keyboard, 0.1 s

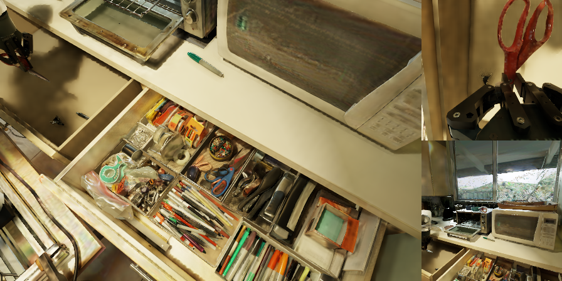R -606 550 551, -8 98 -17, 44 19 88, 17. Camera 757, 0 89 45, 100 0 0

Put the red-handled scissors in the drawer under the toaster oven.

> d1 f25 x17
